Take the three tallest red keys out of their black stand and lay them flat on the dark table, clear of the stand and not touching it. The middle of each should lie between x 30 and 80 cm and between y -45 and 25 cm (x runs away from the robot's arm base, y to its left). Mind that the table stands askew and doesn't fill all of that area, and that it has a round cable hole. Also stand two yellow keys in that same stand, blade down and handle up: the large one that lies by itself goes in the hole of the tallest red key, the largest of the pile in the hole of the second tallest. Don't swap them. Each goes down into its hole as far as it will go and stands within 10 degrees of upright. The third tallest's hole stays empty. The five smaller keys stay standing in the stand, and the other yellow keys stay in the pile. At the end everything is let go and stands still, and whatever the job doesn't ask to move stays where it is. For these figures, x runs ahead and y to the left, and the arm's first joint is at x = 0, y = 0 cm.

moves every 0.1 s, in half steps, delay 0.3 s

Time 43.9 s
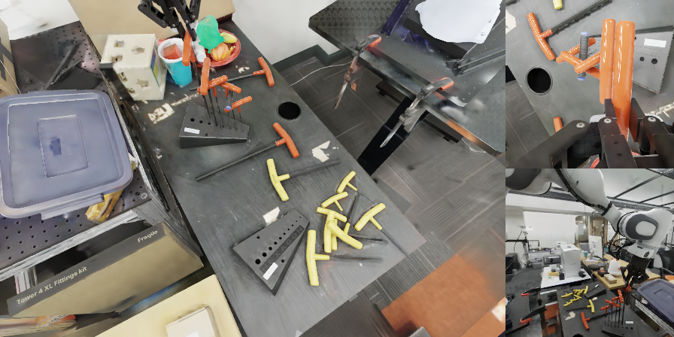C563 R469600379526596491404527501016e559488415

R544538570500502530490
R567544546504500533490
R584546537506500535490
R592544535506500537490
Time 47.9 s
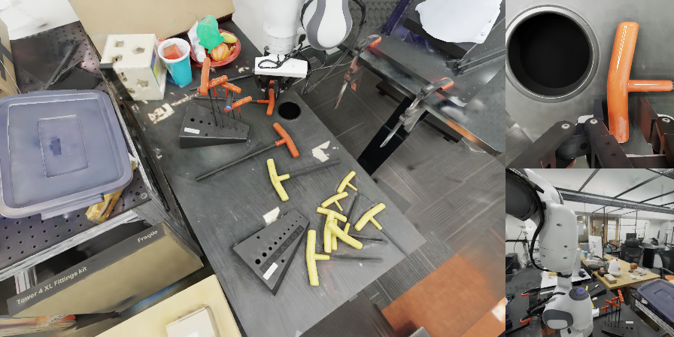C563 R518674404496599489400497508034e550508421

hold
R502474502
R502450500
R510414481502470498500
R523384460502440498500
R540386438502404496500
R551400426503380494500
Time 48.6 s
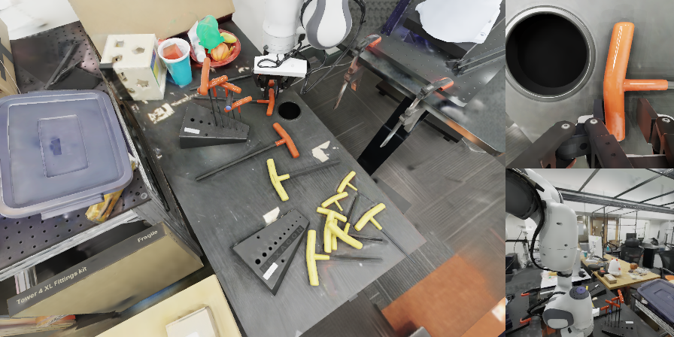C563 R516672403495599489400495505034e551505421

R556420418503368494500
R555436414505362495500
R545450411504360497500
R537456408504358497500
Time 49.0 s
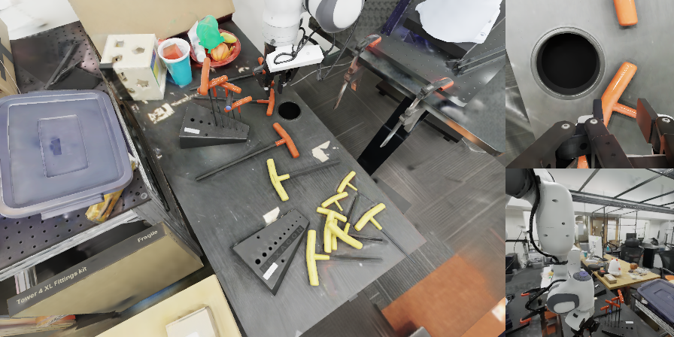C563 R519660394500599488408495462034e555495419

R526462404504358499500
R514468401504358499500
R504472398504358499500
R499478393504358500500
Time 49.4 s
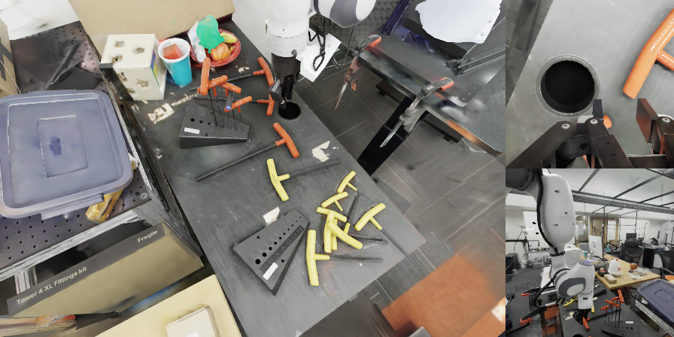C563 R526654378508599492454497411034e558490416

R494484388502358500500
R492492382502358498500
R489500378502358498500
R485504373502356498500
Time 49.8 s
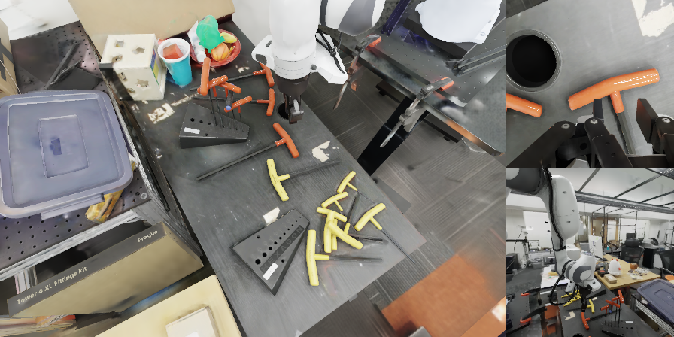C563 R528649360509600502531499405034e558489410

R482508371502358498500
R478510368502358498500
R476512366500358498500
R474512364500358498500
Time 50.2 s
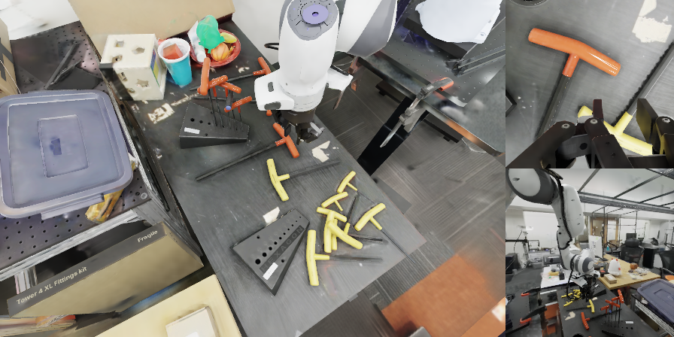C563 R528648342505600509586500450034e556494403

R474512382500378496500
R476510400502400496500
R479508437502436496500
R482504466500462498500
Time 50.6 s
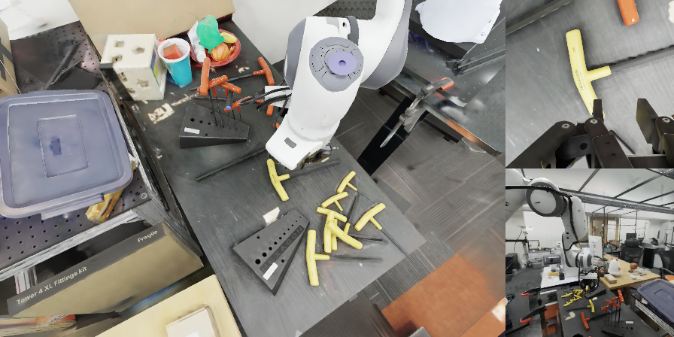C563 R527649325498599510600501509034e554500396

R486502486500480498500
R489498495500488498500
R490494497500492498500
R490494497500494498500
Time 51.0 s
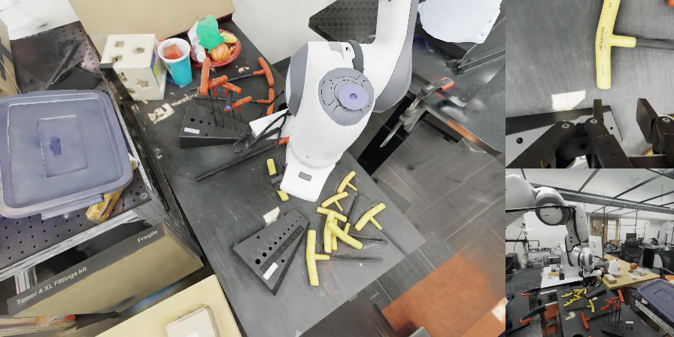C563 R525651315495599510592501540034e553505391

R492494497
R499496496
hold
hold
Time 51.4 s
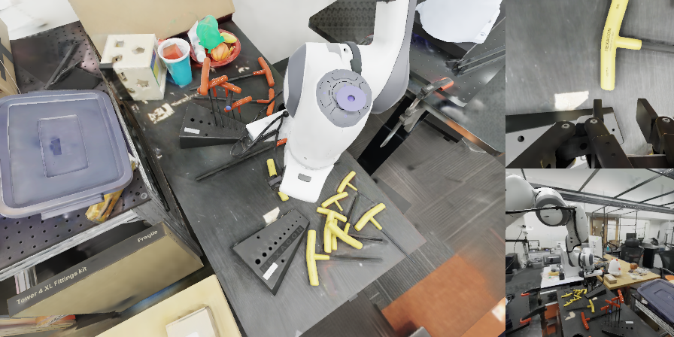C563 R524651315494599510590501543034e553506391

hold
hold
hold
hold
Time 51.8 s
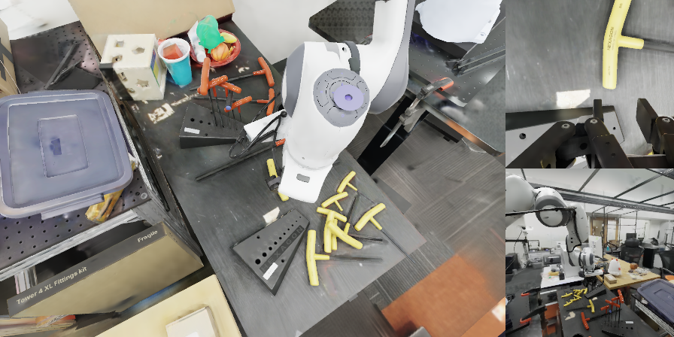C563 R524650315495599510590500544034e553506392

hold
R500522504
R499546506
R497580510
R492610513
R489616507
R490612501
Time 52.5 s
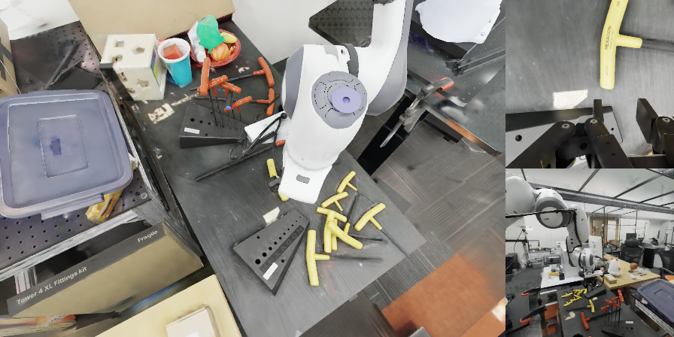C563 R524653315496599510590499543034e552509391

R489588493496498503500
R485566490495498505500
R483544488497498508500
R483530490497498508500
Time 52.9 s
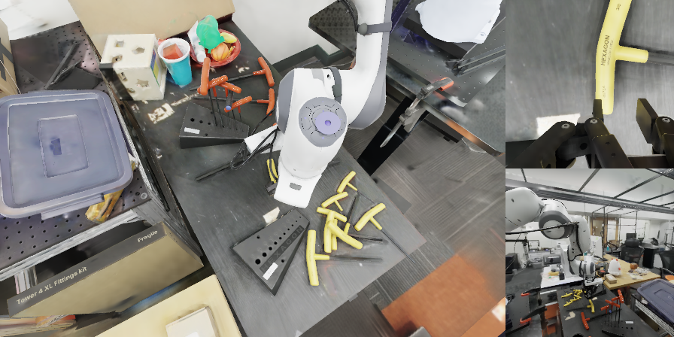C563 R525667319498599511590497543034e550518390

R487518490497498508500
R489512491497498508500
R491508493497498506500
R491506493497498506500
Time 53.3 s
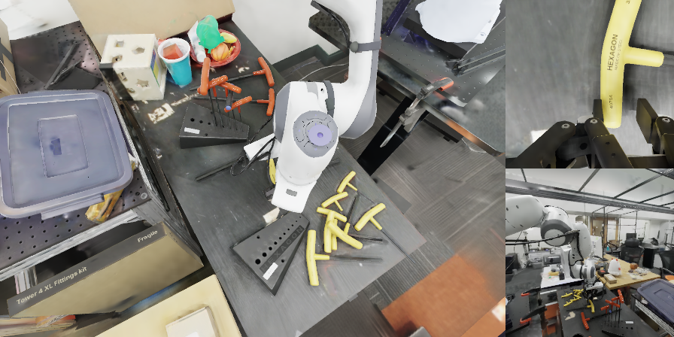C563 R524674318498599511590497543034e549525389

R491506495497498506500
R493506495497498506500
R495506495497498506500
R496504498
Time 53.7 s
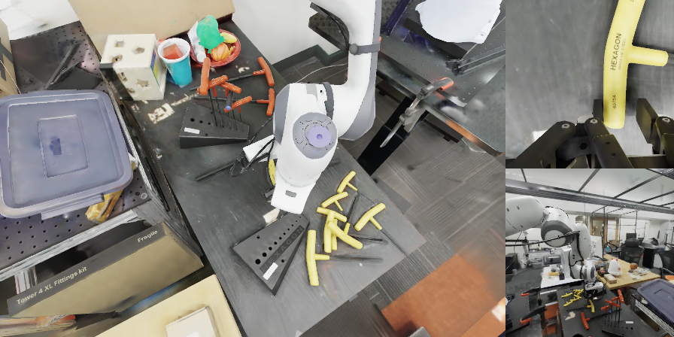C563 R524674318498599510590497543034e549525388

hold
hold
hold
R500496502
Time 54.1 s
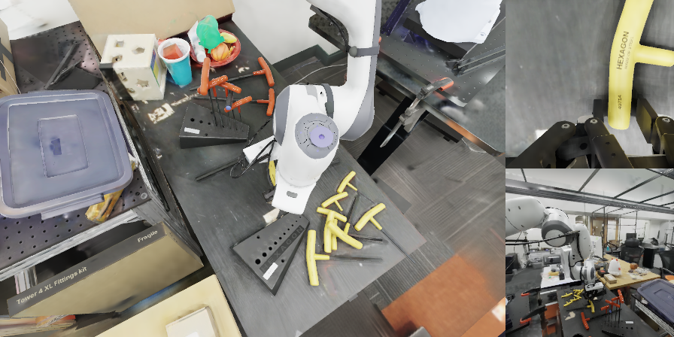C563 R523676317496599509590500544034e550525387

R500496502
R500496502
R500496502
R500496502
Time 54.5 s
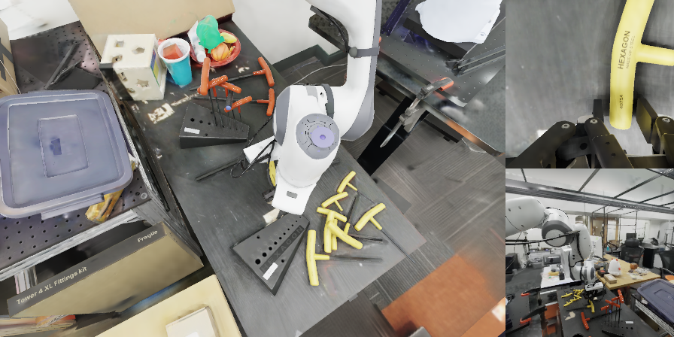C563 R523676317495599509590500544034e550526387

R500496502
R500496502502500500466
R500496502502500500466
R502496502502500500468
R502498502502500500478
R502496502502500500481
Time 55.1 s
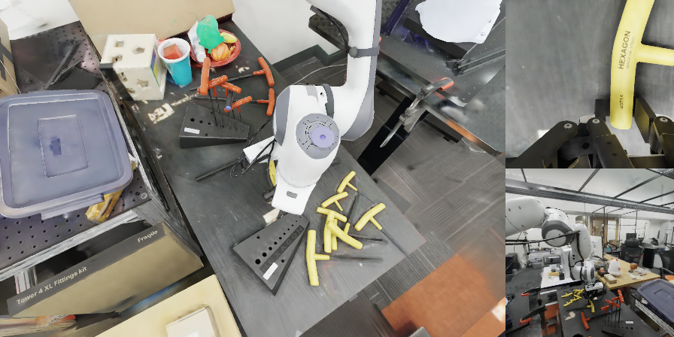C563 R523676317495599509590500544027e550525387

R502494502502500500481
R502486502502500500481
R502478502
R503460504
R505442505
R507422505
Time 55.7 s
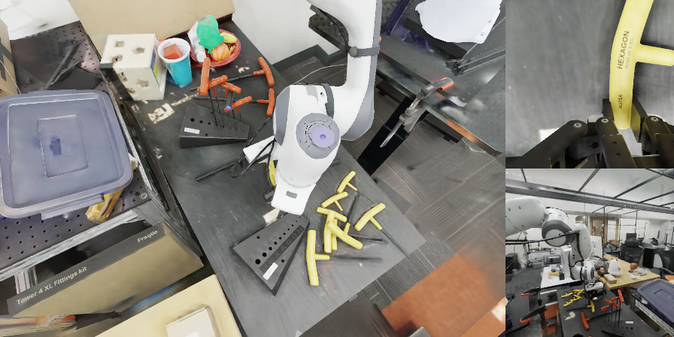C563 R522675317495599509590501544019e550525387

R509404505
R511406509
R513412512503502494490
R514440516503500494490
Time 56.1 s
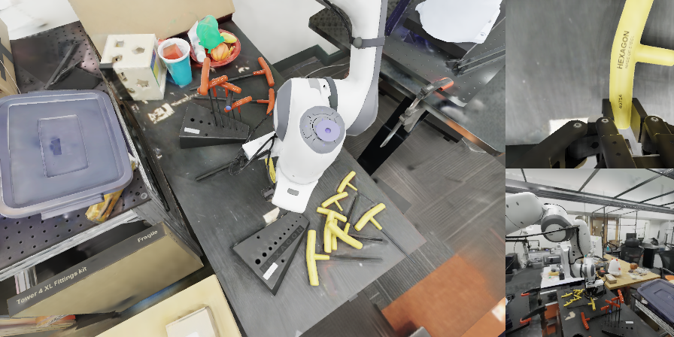C563 R521669316493599509590502544019e550520387

R516464514503500492490
R519482512501500492490
R517492510501500492490
R515494506501500492490
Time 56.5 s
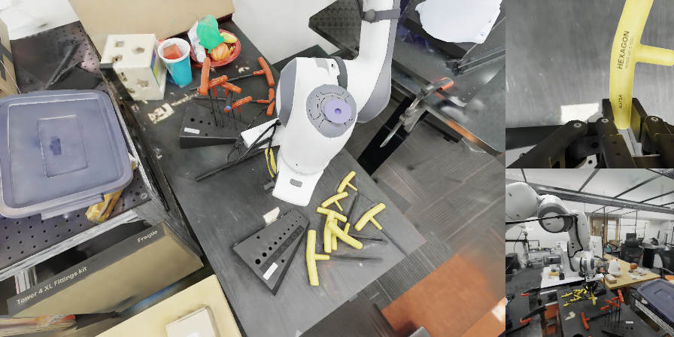C563 R521658316492599509590503544019e552512390

R512492503501500492490
R508492503501498494490
R504494500
hold
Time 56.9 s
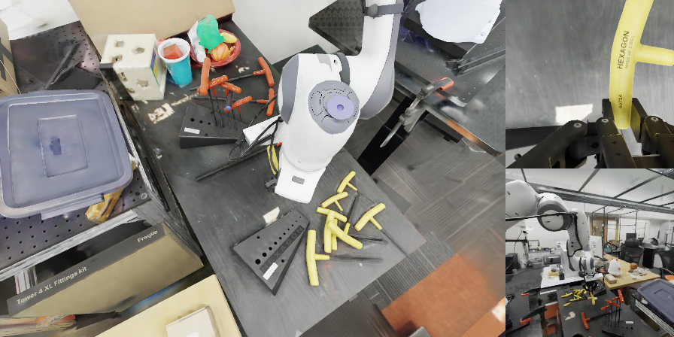C563 R522657317494599510590501543019e552510390

hold
hold
hold
hold
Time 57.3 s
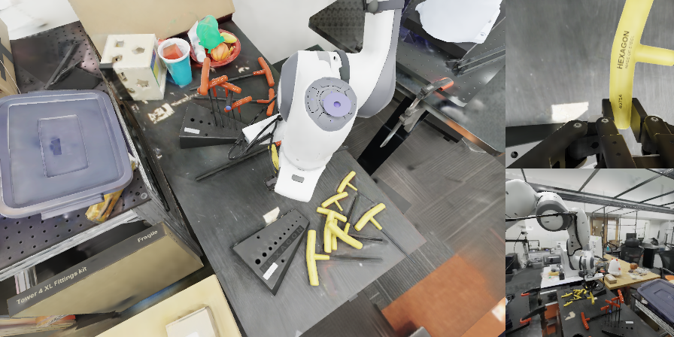C563 R523656317496599510590500544019e551510392

R470492496503504508490
R442482493506508517490
R389462488510514533490
R345444481514518550490
R315432481519522563490
R305424482522524571490
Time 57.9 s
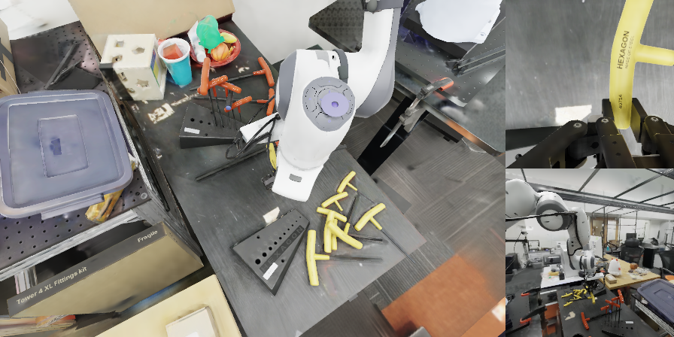C563 R520655318494599511590501543019e552510391

R304420486523526575490
R305420492523526579490
R314422505524528582490
R321424516524528582490
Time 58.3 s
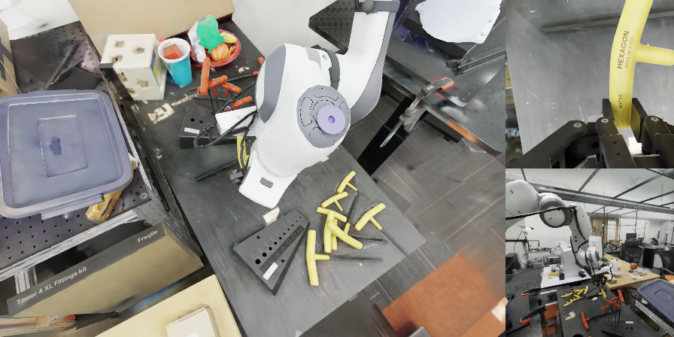C563 R493643317467591524591524533019e556508382

R337432532522528581490
R348442544522526583490
R365452566522524583490
R377456584522524583490
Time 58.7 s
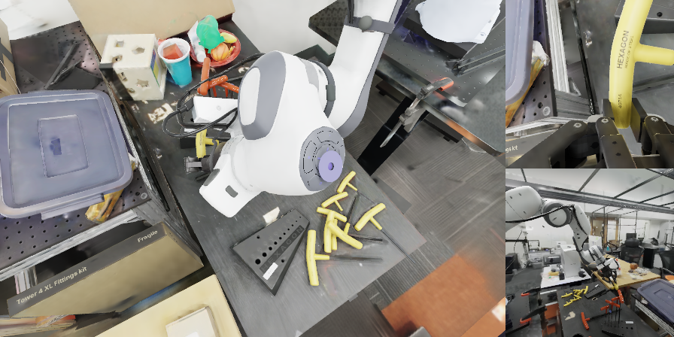C563 R471630320444572540583549527019e560509373

R392462596524522584490
R399462598524522584490
R418484595523518577490
R433506588520514569490
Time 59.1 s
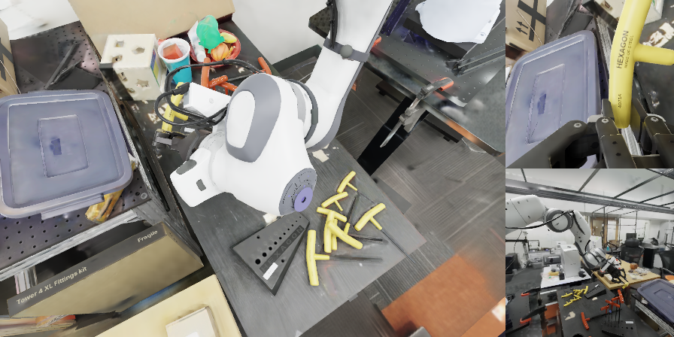C563 R452619336429538560561576524019e562520365

R456524561514504552490
R472532535510498535490
R481522504505494525490
R486508484504492517490
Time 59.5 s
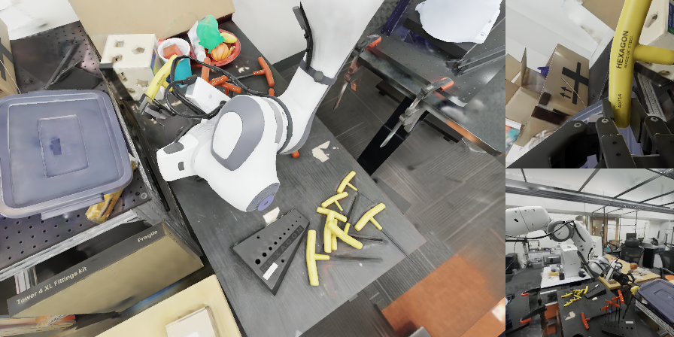C563 R443618355430509571539588527019e562532364

R485498476502492514490
R487494476503492512490
R488498480503492512490
R490502483505492511490
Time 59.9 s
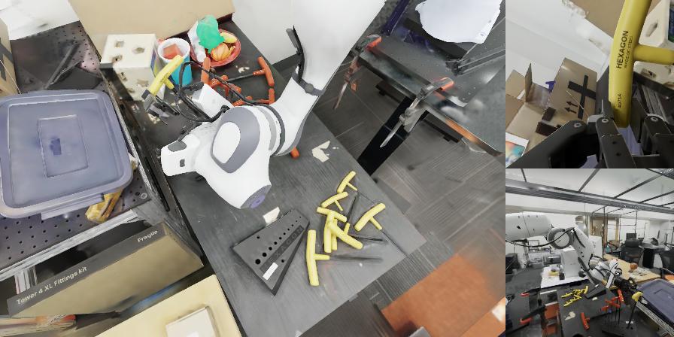C563 R442621358431505572535590527019e562539364

R492506487505492509490
R495506491503494506490
R497504496
R496498498
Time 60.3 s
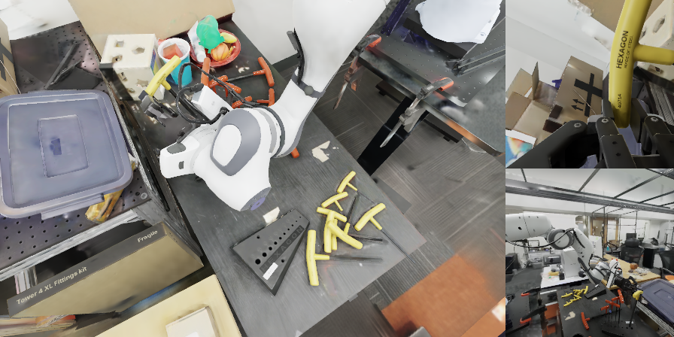C563 R441620356429503571532591528019e562541364

R496494500
R498494502
hold
hold
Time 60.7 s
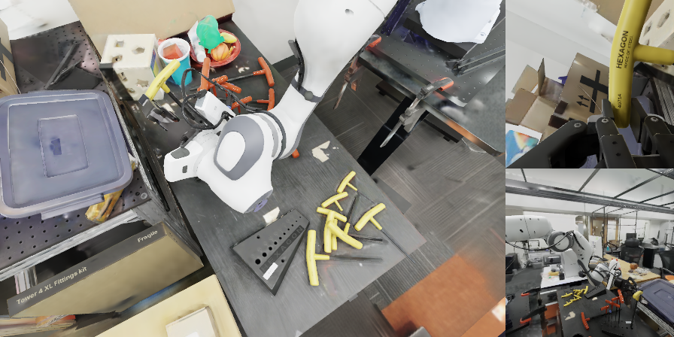C563 R441621355428500569528591530019e563544363

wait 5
R506508503500502500490
R509512505501502504490
R510512503
R508516503
R506520499
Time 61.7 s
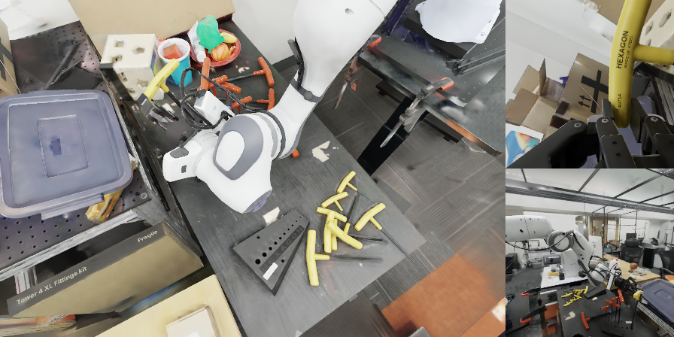C563 R441621355428499569528591530019e563544363

R502518496
R501514494
R497510492
R495508489
